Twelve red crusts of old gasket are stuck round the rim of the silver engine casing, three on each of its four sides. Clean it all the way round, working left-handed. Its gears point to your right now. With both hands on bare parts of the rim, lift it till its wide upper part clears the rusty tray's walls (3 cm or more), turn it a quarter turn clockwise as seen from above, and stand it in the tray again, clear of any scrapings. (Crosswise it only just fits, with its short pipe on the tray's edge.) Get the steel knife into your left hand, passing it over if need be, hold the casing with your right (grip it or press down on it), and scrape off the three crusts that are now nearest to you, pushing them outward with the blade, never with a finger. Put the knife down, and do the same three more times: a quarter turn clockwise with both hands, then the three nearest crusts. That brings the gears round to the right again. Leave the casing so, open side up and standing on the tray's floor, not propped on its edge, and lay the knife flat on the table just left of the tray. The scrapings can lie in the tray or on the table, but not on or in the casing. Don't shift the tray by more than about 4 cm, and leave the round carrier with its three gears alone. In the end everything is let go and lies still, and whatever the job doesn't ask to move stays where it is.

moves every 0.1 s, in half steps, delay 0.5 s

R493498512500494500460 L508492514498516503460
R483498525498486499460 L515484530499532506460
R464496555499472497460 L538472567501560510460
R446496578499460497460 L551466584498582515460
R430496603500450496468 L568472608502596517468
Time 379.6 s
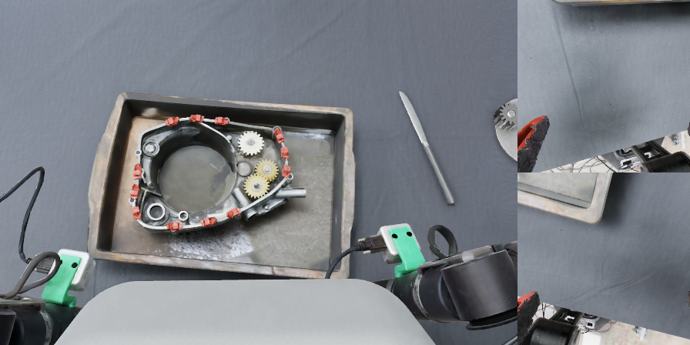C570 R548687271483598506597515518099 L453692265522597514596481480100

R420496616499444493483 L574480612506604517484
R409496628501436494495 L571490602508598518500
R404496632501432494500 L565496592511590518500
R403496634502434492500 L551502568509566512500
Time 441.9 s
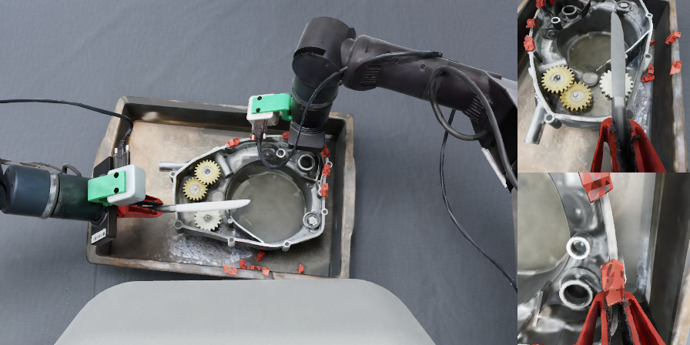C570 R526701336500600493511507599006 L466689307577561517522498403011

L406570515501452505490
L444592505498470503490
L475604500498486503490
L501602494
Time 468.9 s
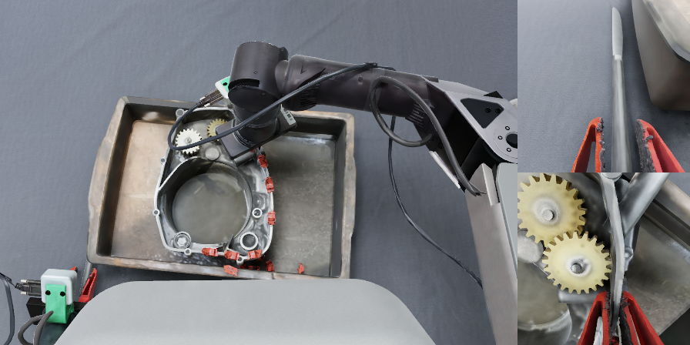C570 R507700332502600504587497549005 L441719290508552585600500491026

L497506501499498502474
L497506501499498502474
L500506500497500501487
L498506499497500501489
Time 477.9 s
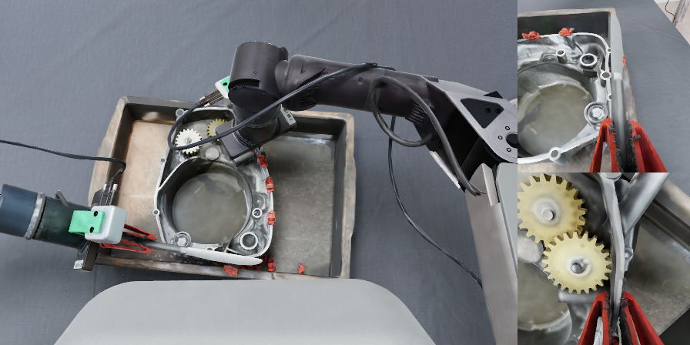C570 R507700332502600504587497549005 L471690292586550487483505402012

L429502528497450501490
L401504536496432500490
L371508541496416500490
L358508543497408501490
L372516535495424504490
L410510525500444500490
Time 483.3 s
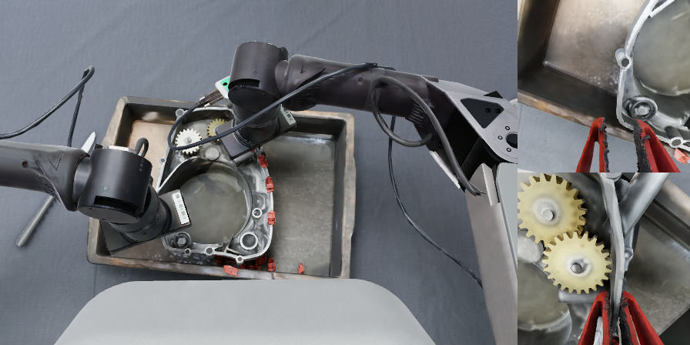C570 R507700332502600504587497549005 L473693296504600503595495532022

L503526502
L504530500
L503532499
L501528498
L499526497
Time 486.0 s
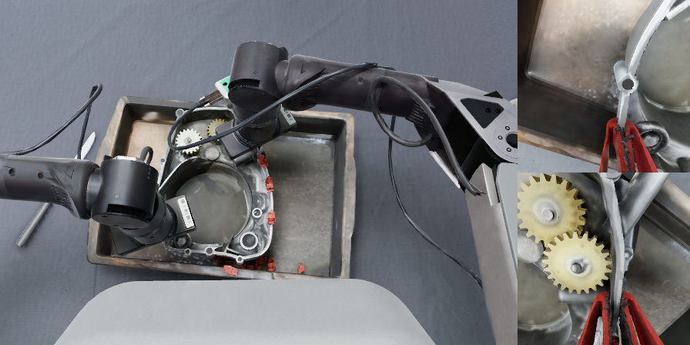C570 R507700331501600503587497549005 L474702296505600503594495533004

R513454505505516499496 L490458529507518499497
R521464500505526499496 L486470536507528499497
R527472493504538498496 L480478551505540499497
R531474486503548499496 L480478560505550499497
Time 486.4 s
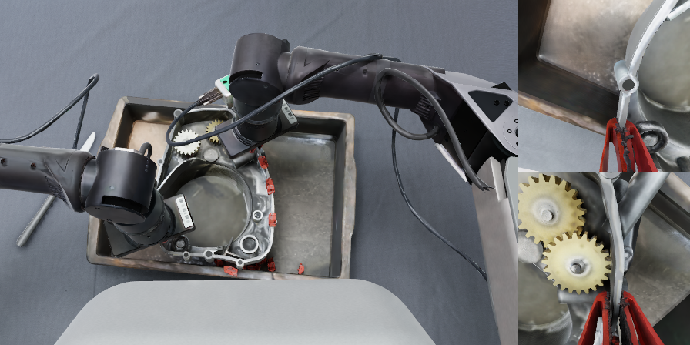C570 R506692330501600501588498548005 L473693295504600500594496533004

R532476477503558499496 L481478574504560500497
R531478469503566499496 L486480582503566499497
R525480464503570499496 L495480589503570499497
R522480462504570500496 L505480593503572499497
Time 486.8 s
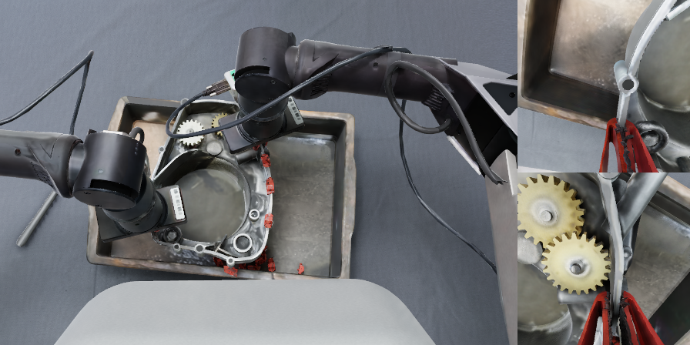C570 R510690326502600500596498526005 L470691300504600500599496510004

R513480461504570500496 L517478595504572500497
R507482463503570499496 L527476594504572500497
R500482468503566499496 L537474588506568501497
R494482471504562500496 L543472582506564501497
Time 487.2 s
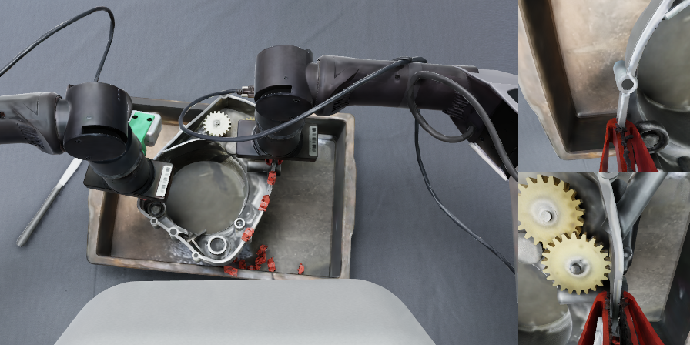C570 R514690319502600499599498483005 L466690312504600497594495467004

R490484478504552500496 L544472571506556501497
R488484481504544500496 L543472561506548501497
R490490490503532499496 L533478547506536501497
R491496495503520499496 L526484535506524501497
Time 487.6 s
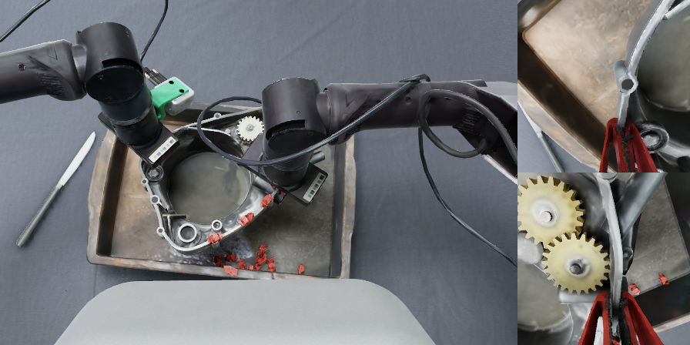C570 R514689310501600498577498436005 L469691328503600494565493424004

R495512501503508499496 L514498524506512501497
R497524501 L510512515504504500497
R499532502 L506522510
R499534502 L506524510
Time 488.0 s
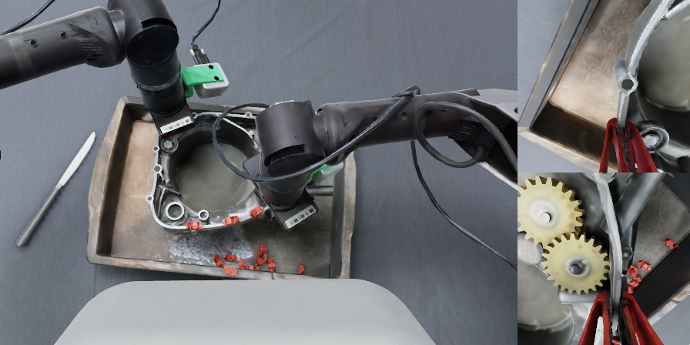C570 R512690305500600498548499412005 L477691338502600494534494406004

R500528504 L506518513504504500497
R500522504 L505512515504504500497
R500510504 L505500515505502499497
R501508503 L506500513505502499497
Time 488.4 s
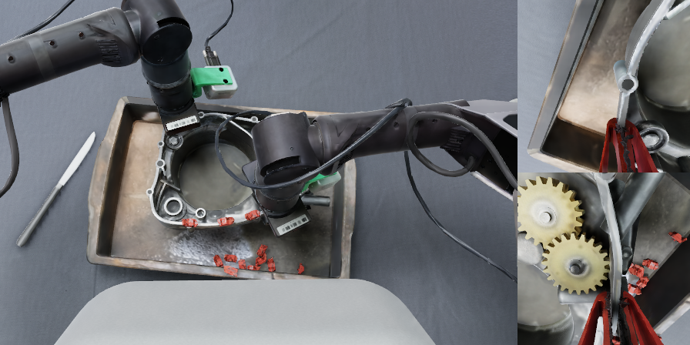C570 R511696304500600499546499411005 L477697339500600494532494405004

R499504502 L507502508
R499504502 L507504508
L507502508
L507502508
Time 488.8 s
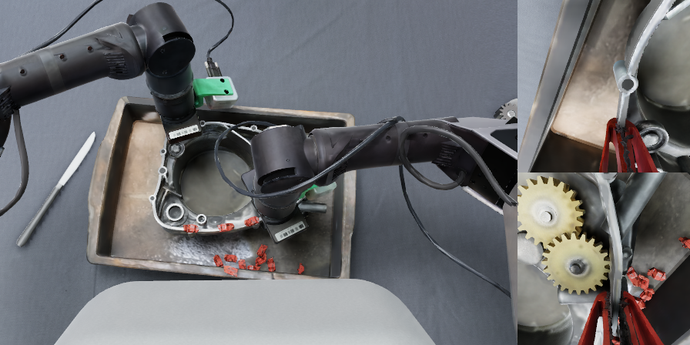C570 R511701305500600500546500411005 L477702339500600494531494405004

R500502500500500500518 L507502508504502498519
R500502500500500500518 L507502508504502498519
R502502501500502500513 L502500504502500501514
R501496505 L498498496
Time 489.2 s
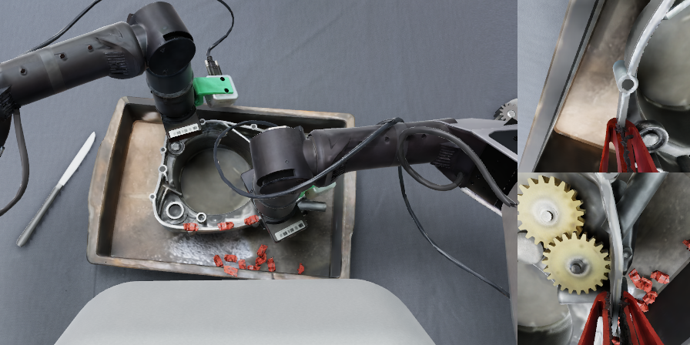C570 R511701305501600500547500412005 L477702340500600494531495405004

R502496504
R501496503
hold
hold
hold
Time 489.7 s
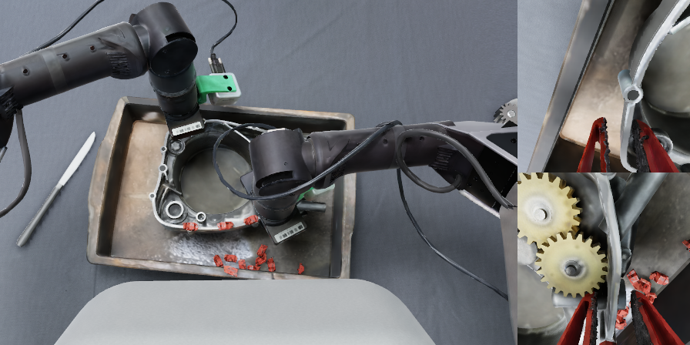C570 R511703304501600500547499412021 L479702341501600497530497405022

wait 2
R500488500 L500488500
R500474500 L499476502
R506454506499488502500 L492456498503496495500
R511442513498478503500 L481440496505492491500
R530440540502448501500 L446444485510482478500
R546446561503420499500 L419452477516470468500
R559470575501408498500 L378474463523458460509
R563490580501402498500 L356490457529452457509
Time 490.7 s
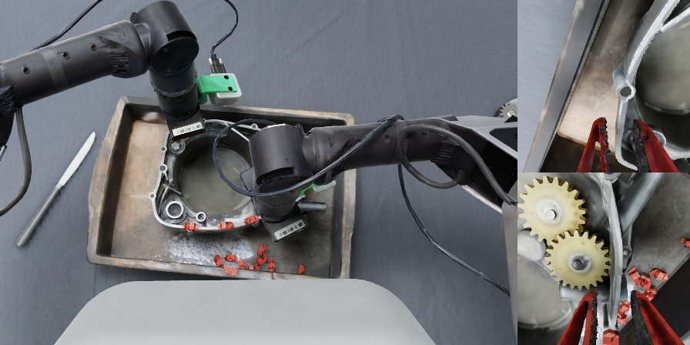C570 R511698305501600499550499413021 L479699340501600496531496405022

R555510568500418500500 L343508445535448455505
R544522553498436499500 L338526433536446456500
R526524527498466499500 L344552430538450462500
R509524508497492501500 L351572431537452468500
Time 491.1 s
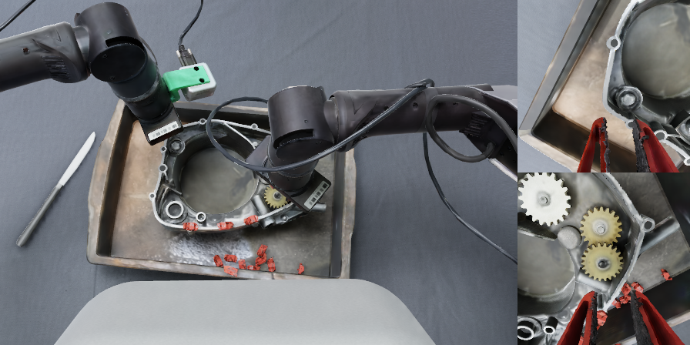C570 R518688314500600501588500453021 L469689335521597509547498412025

R501516498 L380588436529460477500
R500508500 L407592440522470485500
L451578461514486492500
L474570473
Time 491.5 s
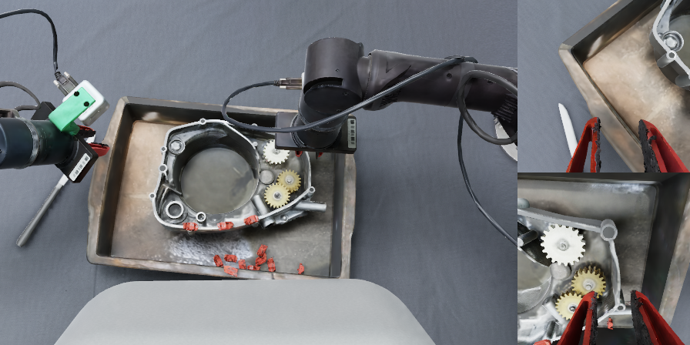C570 R527690326501600500600499499021 L439693327541576551578500438030

L492538491
L502516497
L506504497
L504502498
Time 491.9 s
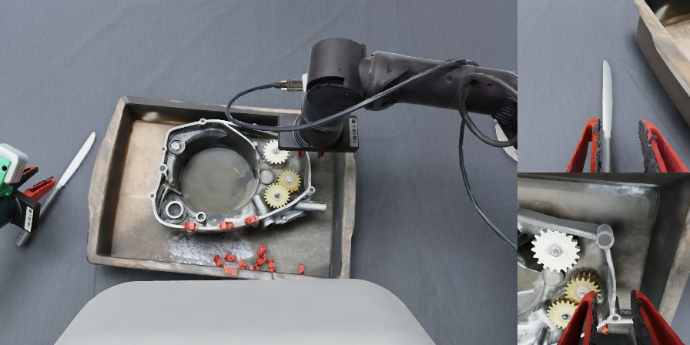C570 R527692325501600500600499499021 L424707318537562569588500453030

L504502498
L504502498
hold
hold
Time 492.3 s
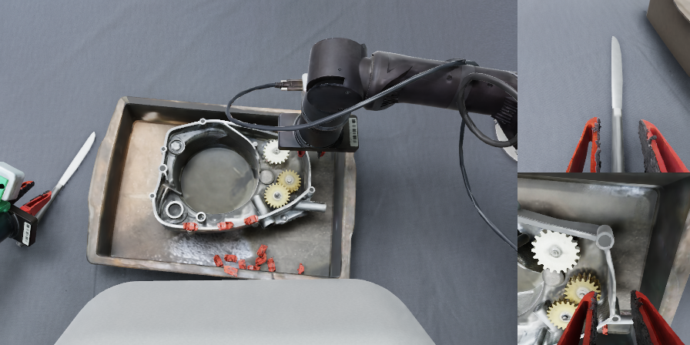C570 R527692325501600500600499500021 L424710318537562569588500453030

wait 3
R500504500 L499506502
R500508500 L501512503500498500500
R500516500500498500500 L501522503
R499524502500496500500 L503530502500496500500
R500528500 L502538501
R498528499 L503540499
R498524496 L500536500
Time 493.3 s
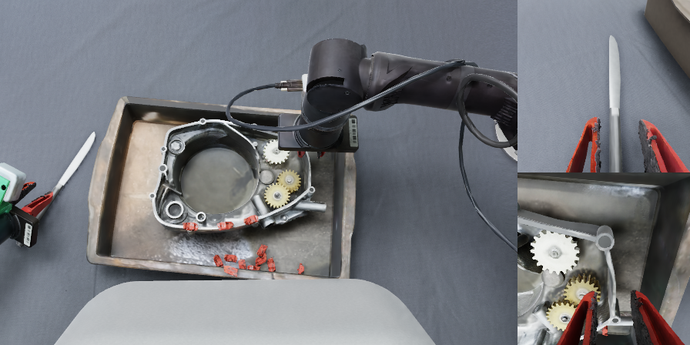C570 R527693326501600500600499500021 L424711318537562569588500453030

R497522498 L500530500
R498514499 L503518499
R498506499 L503508499
R498500499500500500479 L499506497500500500470
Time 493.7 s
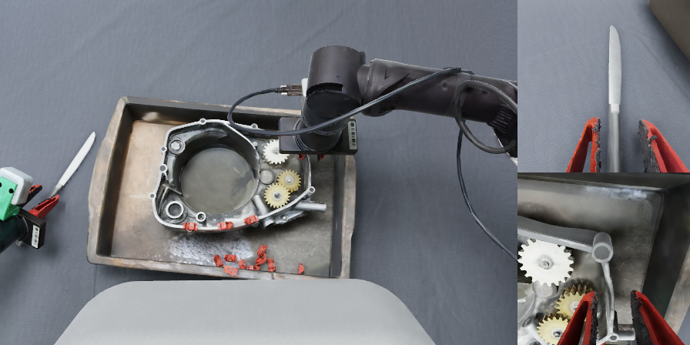C570 R527698326501600500600499501021 L424718318536562570589500454030

R498500499500500500479 L499506497498500499470
R498500499500500500491 L498506496498500499484
L498506496497498501490
L498506496497498501490
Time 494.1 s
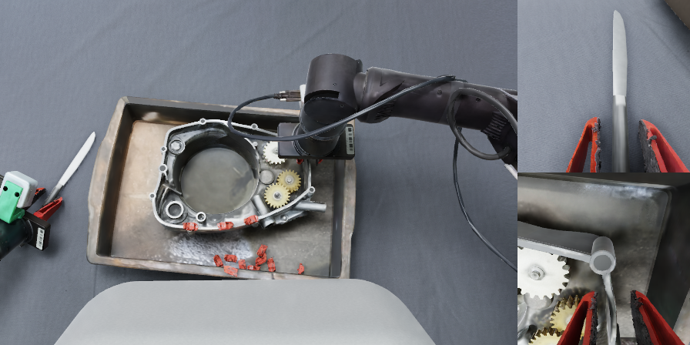C570 R527700326501600500600499501021 L424721318536562570589500454030

L500506496498498499490
L500504496
L500504496
L500504496
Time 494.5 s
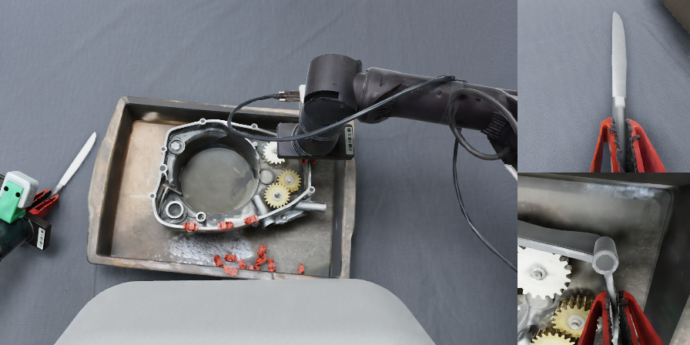C570 R527700326500600500600500501005 L425721319537561570588500453011

L500504496
L499504497
L499504497
L499504497
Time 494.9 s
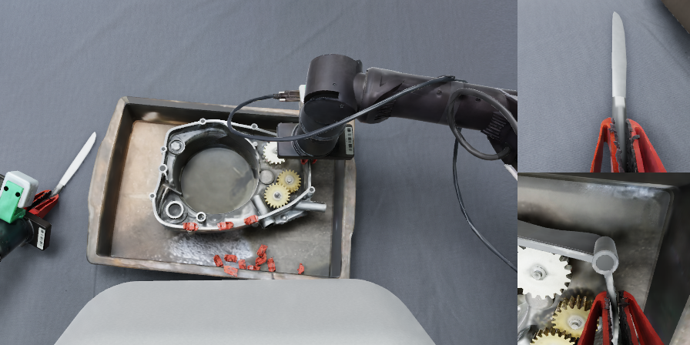C570 R527700326500600500600500501005 L425721319537561570589500454011

L499504497
L499504497
L499504497
L499504497
L499504497
L499504497
L499504497
L499504497
L499490497
